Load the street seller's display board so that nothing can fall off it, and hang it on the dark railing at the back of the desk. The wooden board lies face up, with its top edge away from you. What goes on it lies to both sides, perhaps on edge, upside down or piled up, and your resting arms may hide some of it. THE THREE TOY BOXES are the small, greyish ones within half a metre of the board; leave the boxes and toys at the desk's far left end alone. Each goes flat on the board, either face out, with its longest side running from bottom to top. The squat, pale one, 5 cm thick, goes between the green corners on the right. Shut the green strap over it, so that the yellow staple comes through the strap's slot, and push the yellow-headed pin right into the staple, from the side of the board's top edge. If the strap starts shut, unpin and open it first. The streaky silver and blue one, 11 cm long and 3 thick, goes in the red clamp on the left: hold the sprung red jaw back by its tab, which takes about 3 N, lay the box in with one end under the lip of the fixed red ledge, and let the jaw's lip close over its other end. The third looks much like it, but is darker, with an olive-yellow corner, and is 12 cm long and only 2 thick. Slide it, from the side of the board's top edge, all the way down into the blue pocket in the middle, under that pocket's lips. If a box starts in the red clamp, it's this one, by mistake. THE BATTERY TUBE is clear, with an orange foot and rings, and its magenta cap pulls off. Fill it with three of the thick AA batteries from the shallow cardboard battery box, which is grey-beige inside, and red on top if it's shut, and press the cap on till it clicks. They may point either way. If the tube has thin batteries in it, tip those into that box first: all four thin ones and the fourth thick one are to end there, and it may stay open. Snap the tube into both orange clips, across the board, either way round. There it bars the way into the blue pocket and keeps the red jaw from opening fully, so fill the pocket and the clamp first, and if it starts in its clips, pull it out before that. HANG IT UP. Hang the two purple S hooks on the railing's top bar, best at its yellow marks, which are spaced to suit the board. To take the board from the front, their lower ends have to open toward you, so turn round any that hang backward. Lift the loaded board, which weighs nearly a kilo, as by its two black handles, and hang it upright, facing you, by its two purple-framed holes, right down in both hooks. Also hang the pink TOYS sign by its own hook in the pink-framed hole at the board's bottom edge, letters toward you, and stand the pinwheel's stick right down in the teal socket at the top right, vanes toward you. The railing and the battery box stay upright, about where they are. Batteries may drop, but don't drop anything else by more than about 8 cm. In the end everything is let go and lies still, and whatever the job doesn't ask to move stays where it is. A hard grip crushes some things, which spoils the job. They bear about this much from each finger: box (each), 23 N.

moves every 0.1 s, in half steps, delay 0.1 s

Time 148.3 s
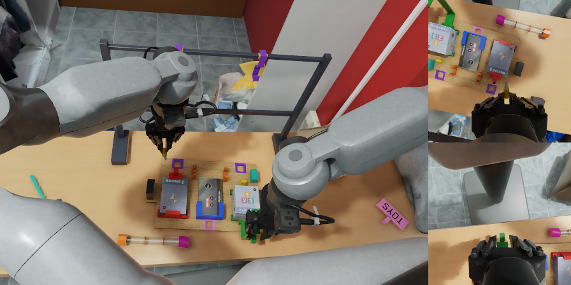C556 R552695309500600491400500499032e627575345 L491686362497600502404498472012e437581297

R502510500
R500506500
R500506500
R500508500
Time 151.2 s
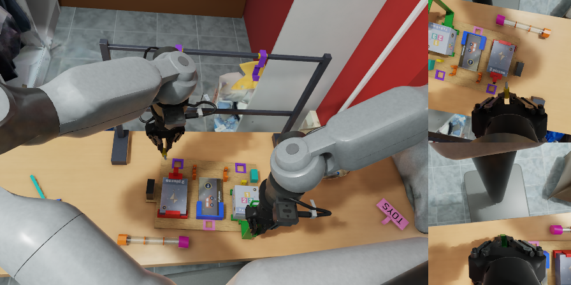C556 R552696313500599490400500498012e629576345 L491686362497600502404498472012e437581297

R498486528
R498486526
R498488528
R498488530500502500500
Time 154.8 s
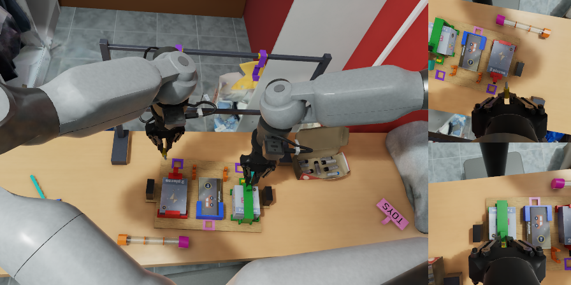C556 R552702348500599486400500499012e632582347 L491686362497600502404498472012e437581297

R499508506
R499504504498500500514
R500502502498500500513
R500500500500502500509
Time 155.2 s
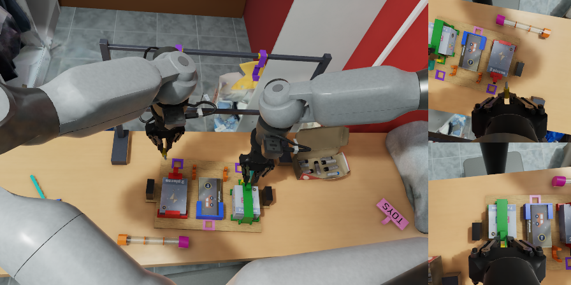C556 R551703350500599486400500499019e631583347 L491686362497600502404498472012e437581297

hold
hold
hold
hold
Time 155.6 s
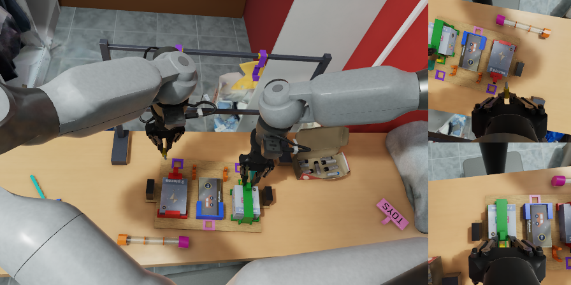C556 R551703350500599486400500499024e632583347 L491686362497600502404498472012e437581297

R502488502500500500540
R501476504500500500540
R499476506502500500530
R497476506502500500511
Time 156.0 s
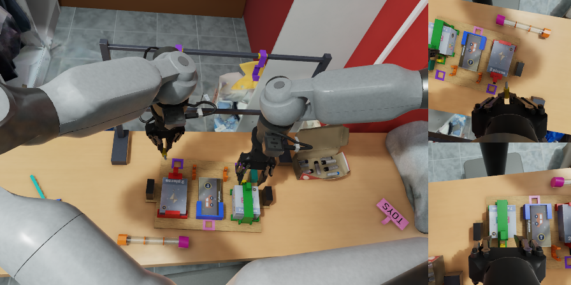C556 R552700350500599485400500499059e632582347 L491686362497600502404498472012e437581297

R499472504
R499476506
R499488506
R500496502
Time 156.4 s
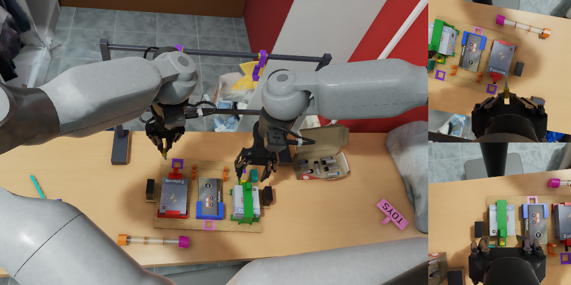C556 R552696350500599486400500499065e634580346 L491686362497600502404498472012e437581297

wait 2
R504500499495506503500e515502496
R518504488486522512500e550508487
R533508482475544523500e593516471
R543506480465562532500e624524453
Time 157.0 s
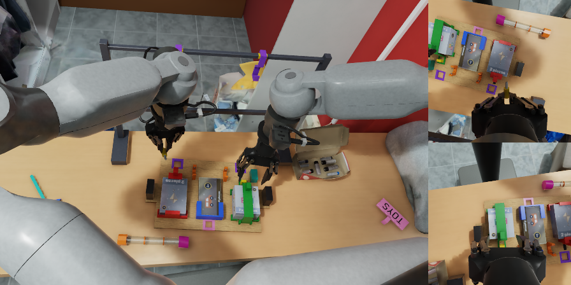C556 R552696348491597479401493510065e640581344 L491686362497600502404498472012e437581297

R542498488461572537500e638532435
R536490499462576539500e636538422
R531486512469574536500e621538416
R528488516476560529500e593534424
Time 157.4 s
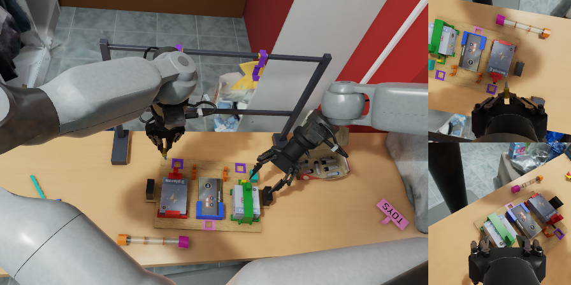C556 R557694346452582469423478560065e663587332 L491686362497600502404498472012e437581297

R520492513485538518500e558524449
R511498506493516507500e523510477
hold
hold
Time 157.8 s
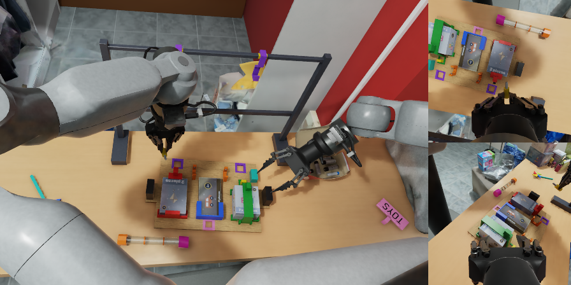C556 R560693348437573474441477578065e675591323 L491686362497600502404498472012e437581297

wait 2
R504508499493510505500e511510491
R511526493480532515500e535536467
R534552491464560525500e560562434
R560572488456576526500e571568409
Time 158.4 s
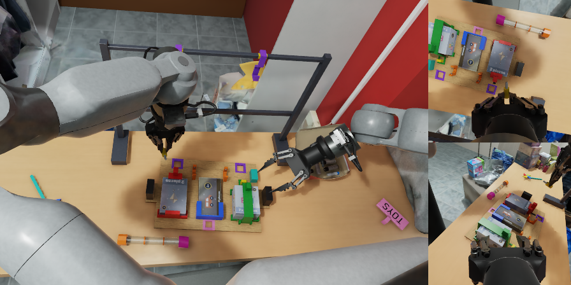C556 R561695349427565479457480588065e679595318 L491686362497600502404498472012e437581297

R577578486459572519500e562558406
R562558488472550510500e540536429
R532528490487522504500e517516466
R507508493496506501500
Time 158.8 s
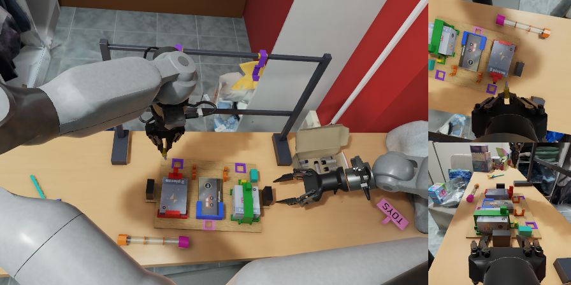C556 R573707349415553499498499600065e689604304 L491686362497600502404498472012e437581297

R499502496
R499502496
R499502496
R499502496
hold
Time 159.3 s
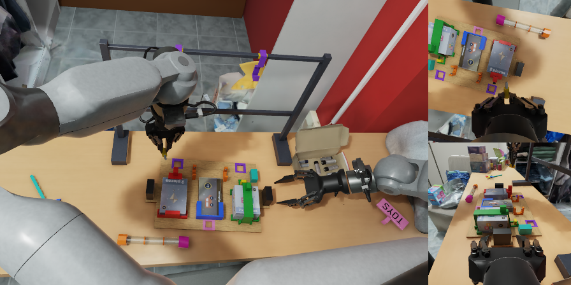C556 R573707348415553500500500600065e689605303 L491686362497600502404498472012e438581298

hold
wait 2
L519512509501504504490e511506520
L569542524511514512490e542526562
L643570534520528513490e575554601
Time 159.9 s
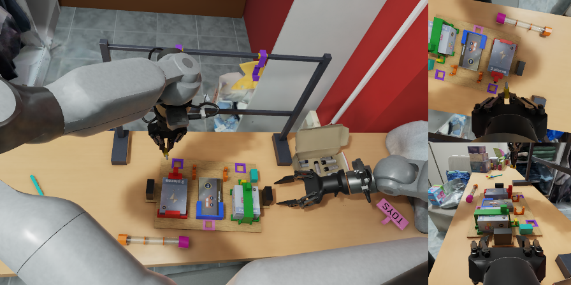C556 R573707348415553500500500600065e689605303 L496689366492599506403494475012e443585304

L707582519524536503490e597578613
L720570498521534493490e598586596
L661544486514522490490e569564558
L570516490505508495490e529528522
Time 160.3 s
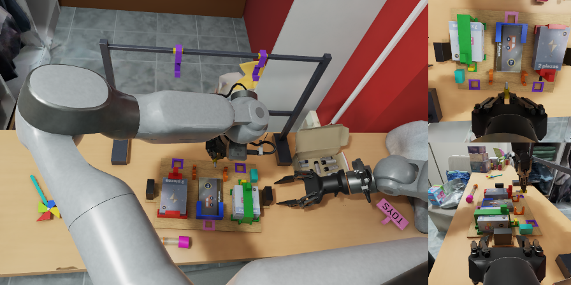C556 R573707348415553500500500600065e689605303 L531702369495597522400496495012e457596320

L514502498
hold
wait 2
L529518506506502499490e520518513
L589552512515504496490e563554537
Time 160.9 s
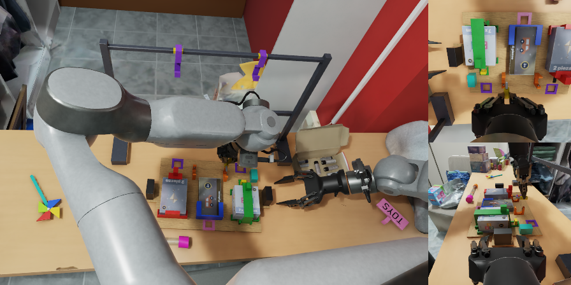C556 R573707348415553500500500600065e689605303 L538704369497596526400498496012e463601324

L611560501513506494490e577564541
L561534494505504497490e544534520
L512506502
L497500504
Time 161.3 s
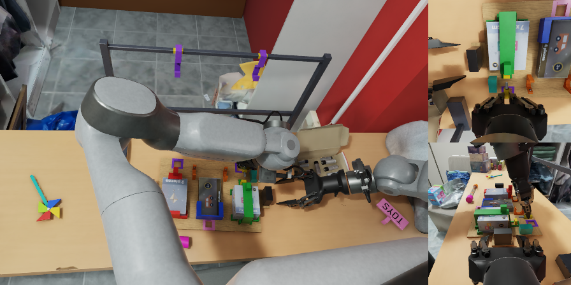C556 R573707348415553500500500600065e689605303 L552712369500595532400500499012e471608328

hold
hold
R492504501 L500506500
R484510502 L500512500
R486508498 L500512498
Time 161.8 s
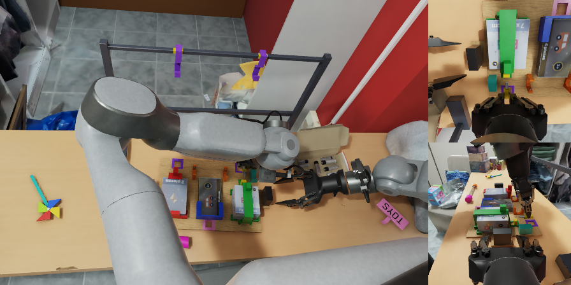C556 R571708348415553500500500600065e689605304 L552712370500595532400500499012e471608328

R488508498 L500512498
R486508502 L500514498
R486506502 L501514496
R486504502 L501512496
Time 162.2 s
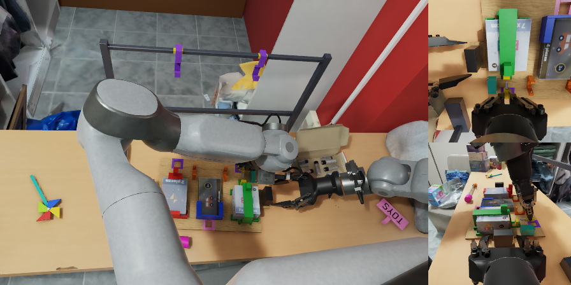C556 R569710348415553500500500600065e687605308 L552714369500595532400500499012e472609329

R486506502 L500512498
R486506502 L500512498
R490504503 L500510498
R494500503502498500469 L500506498
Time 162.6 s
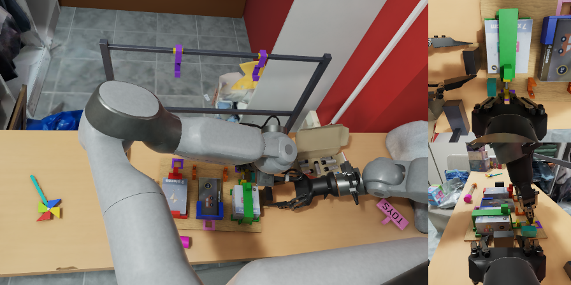C556 R567711348415553500500500600065e686605310 L552716369500595532400500499012e472610329

R497498504502498500469
R499498504500500500478
R500498502500500500488
R500498502500500500488
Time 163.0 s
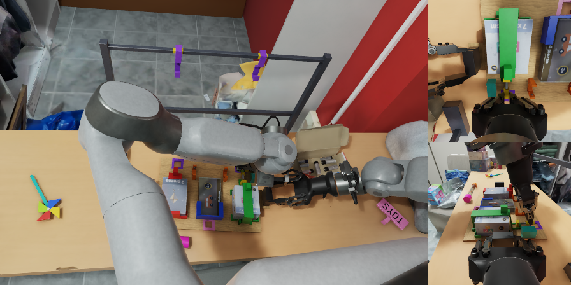C556 R566711348415553500500500600046e685605311 L552716369500595532400500499012e472610329

R500500502500500500488
L501500496
L501500492
L500500488
L498500488
L497500490
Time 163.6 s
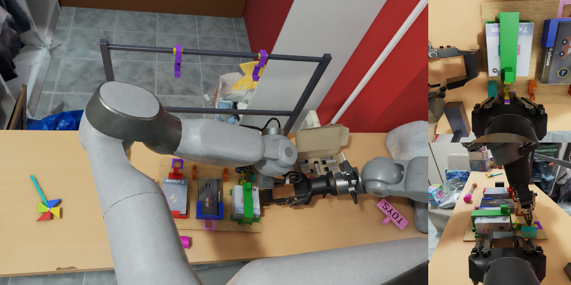C556 R566711348415553500500500600046e685605311 L553716368500595532400500499012e472611329

L498500488
L497500490
L500502488
L500502488
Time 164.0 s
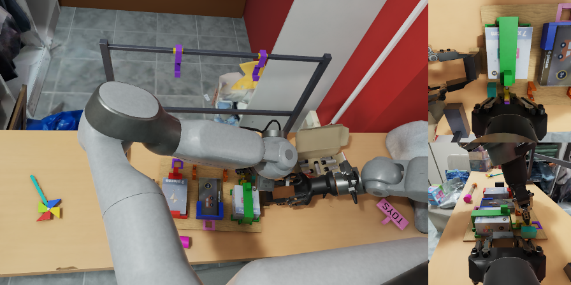C556 R566711348415553500500500600046e685605311 L552716367500595532400500499012e472611328

L500502486
L500500488
L499500490
L500500488
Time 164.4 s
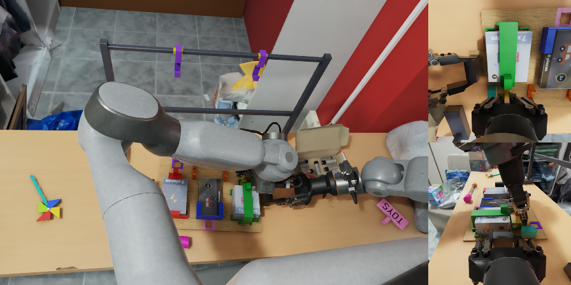C556 R566711348415553500500500600046e685605311 L552717365500595532400500499012e472611328

L500500488
L501500490
L501500494
L499500494
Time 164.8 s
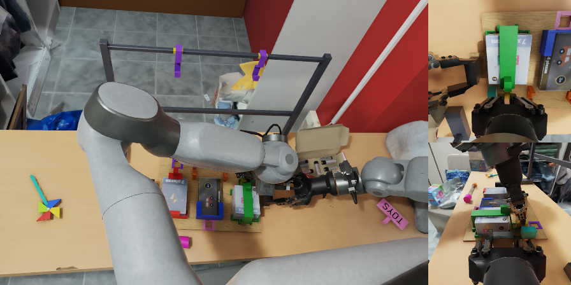C556 R566711348415553500500500600046e685605311 L552717364500595532400500499012e472611328

L501500494
L501500494
L501500494
L501500494
L501500494
L501500496
L501500496
L501500496
L501500496
L501500496
L501500496
R500500500500500500516 L501500496500500500514
R500500500500500500516 L500500498500500500508
R500500500500498500513 L502500500500500500505
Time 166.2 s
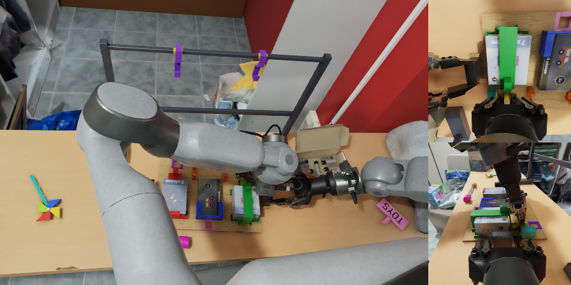C556 R566711348415553500500500600053e685605311 L552716363500595532400500499017e471611328

R501500496 L499498510
R509492495 L499486508
R517484496 L499474504
R516488500 L499478504
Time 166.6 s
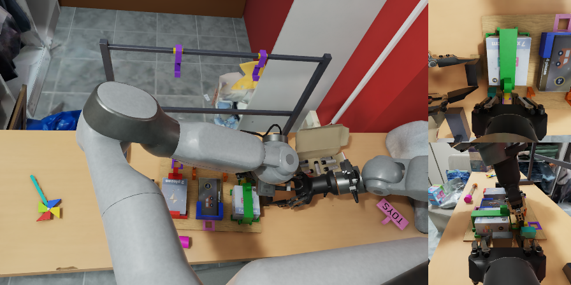C556 R567710348415553499499500600061e686605310 L552715363500595531400500499020e471610328

R516488500 L497480504
R519484497 L496474501
R514488498 L499478506
R508484499502502500489 L495478505502500500524
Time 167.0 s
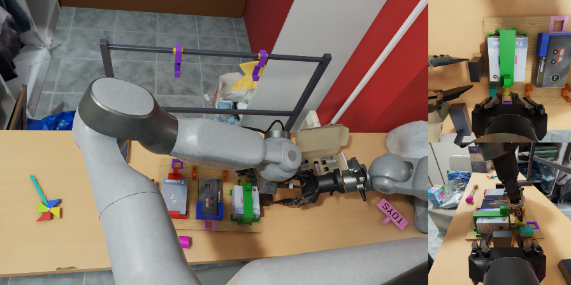C556 R571707349415553499499500600061e688604305 L552711363500595532400500499020e470607328

R506478497500500500489 L491474505502500500524
R505482497500500500492 L493478507502500498516
R504480503 L493480505
R504472499 L492474503
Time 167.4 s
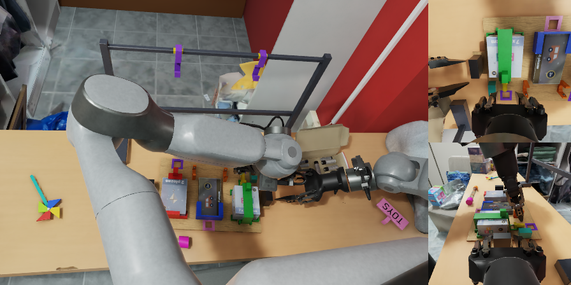C556 R572704348415553500500500600051e690604301 L551707362500595532400500499043e468605327

R502478500 L495478505
R500490502 L497490506
L499496504
L497496504e506490503
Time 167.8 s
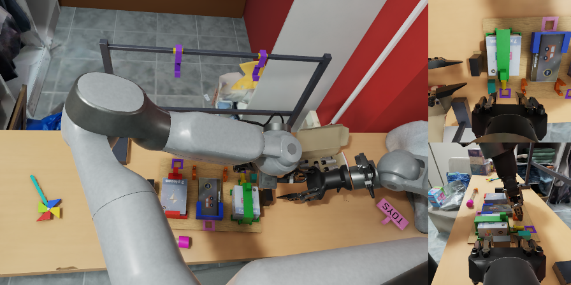C556 R572701348415553500500499600051e691604299 L550705363500595532400501499043e467604327

L499498504
hold
hold
hold
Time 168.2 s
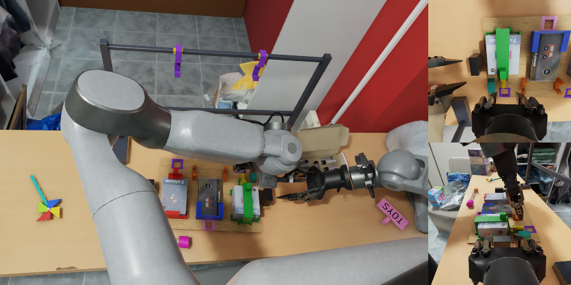C556 R572701348415553500500499600051e691604299 L550704363500595532400501499043e466603326

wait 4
L478500495498494502500e489494494
L428506478490482501500e455486476
L367512451482466501500e412476447
L331512420476454499500e386472419
L334508390472448496500e377472398
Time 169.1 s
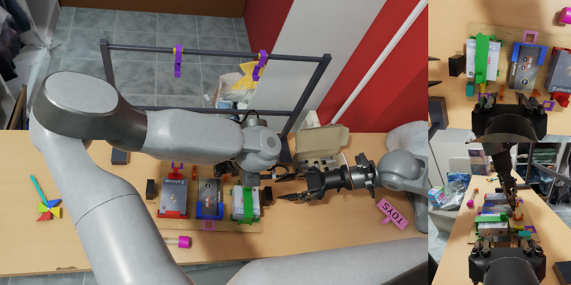C556 R572701348415553500500499600051e691604299 L531706356495597522402500480043e456600319

L356502373471446492500e385476385
L395498370473450488500e405484386
L433496390479460489500e429492401
L468496427487476492500e460498438
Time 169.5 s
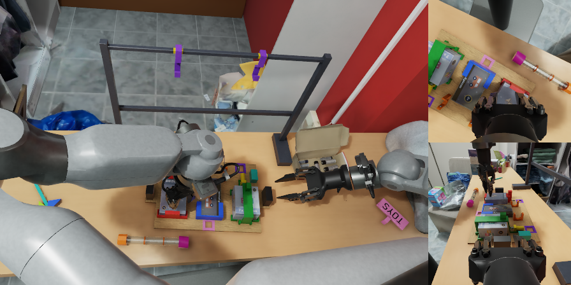C556 R572701348415553500500499600051e691604299 L504707331497600501416498445043e435595298

L492496471496492497500e485500476
L501498494
hold
hold
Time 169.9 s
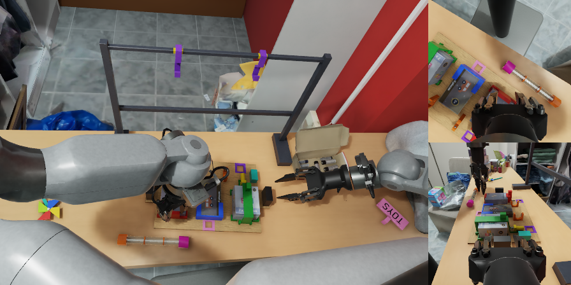C556 R572701348415553500500499600051e691604299 L502707325499600497420498440043e430595290

hold
L485500492498488498500e491496481
L453502475495458493500e469484435
L423506457492424485500e452478382
L422508449491404479500e449488347
L444510450491400475500e460508341
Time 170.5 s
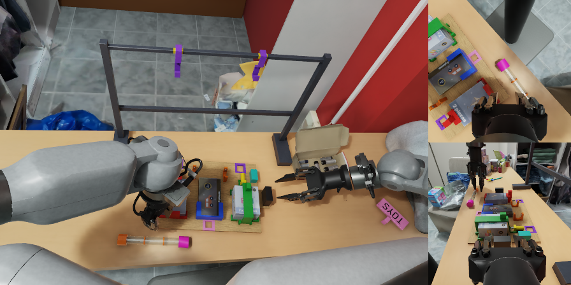C556 R572701348415553500500499600051e691604299 L490708317512599495459500409043e423593272

L473510462493414475500e474524365
L491508475496446483500e488524413
L499504492499480494500e497510465
hold
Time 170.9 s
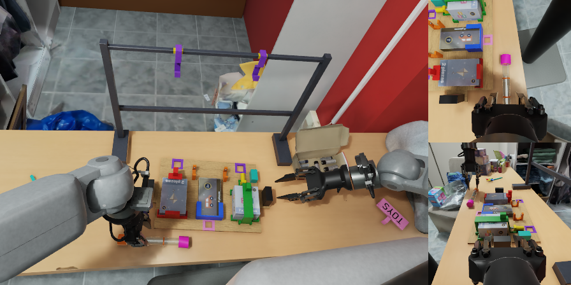C556 R572701348415553500500499600051e691604299 L486709312526597499499500400043e419596252

hold
hold
hold
L502510500
L504520501
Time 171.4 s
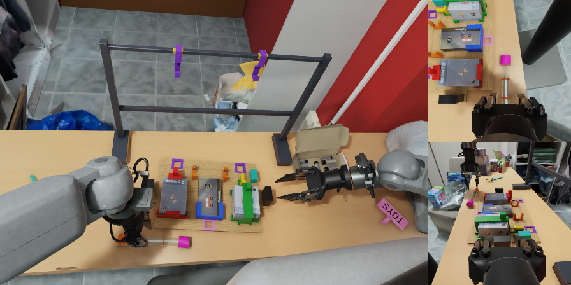C556 R572701348415553500500499600051e691604299 L487710312526597500500500400043e419596252

L504526499
L506526499
L506524499
L506524499
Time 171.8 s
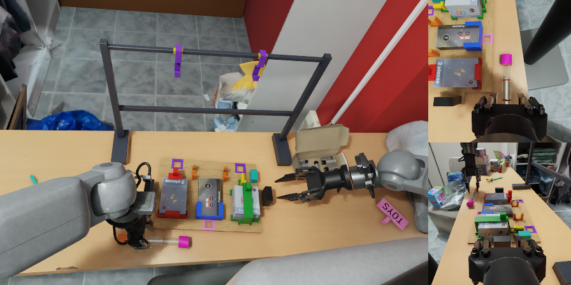C556 R572701348415553500500499600051e691604299 L488714312526597500500500400043e419596256

L504514499
L504512499
L506516501
L504516499
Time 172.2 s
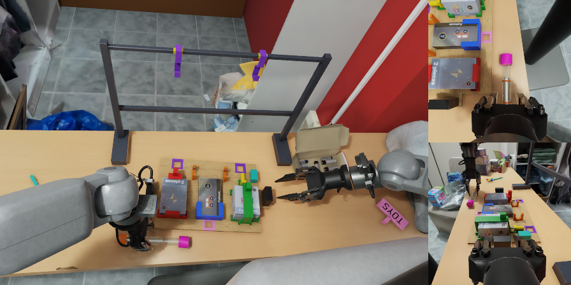C556 R572701348415553500500499600051e691604299 L489718312526597500500500400043e419596260

L502510500500500500473
L502506500500500500473
L502502500500500500474
L500500500500500500488e501492506
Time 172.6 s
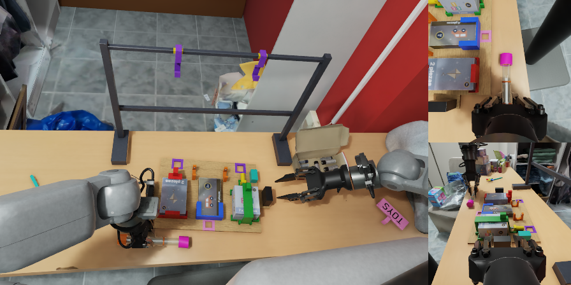C556 R572701348415553500500499600051e691604299 L489720312526597500500500400021e420596261

L500500500500500500489e501492504
L500500500500500500489
hold
L500490500
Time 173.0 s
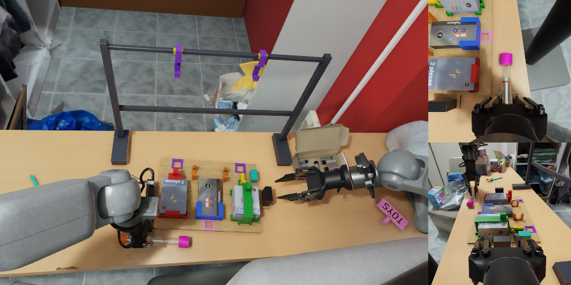C556 R572701348415553500500499600051e691604299 L489720312526597500500500400021e420595262

L500480500
L500476500
L502476500
L502476500
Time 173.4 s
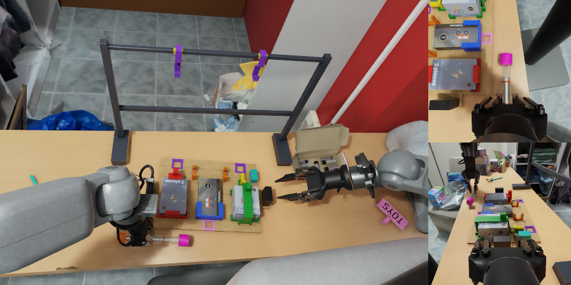C556 R572701348415553500500499600051e691604299 L489715312526597500500500400021e419595259

L502474498
L500484498
L502494500
Le501490504
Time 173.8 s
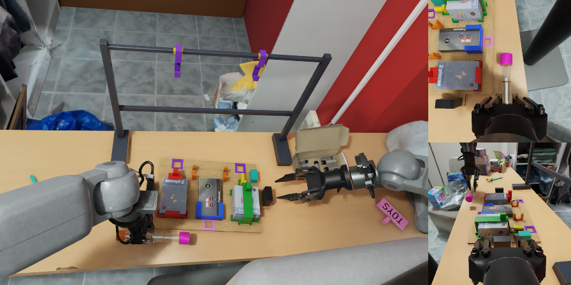C556 R572701348415553500500499600051e691604299 L489712312526597500500500400021e419594257

hold
hold
hold
hold
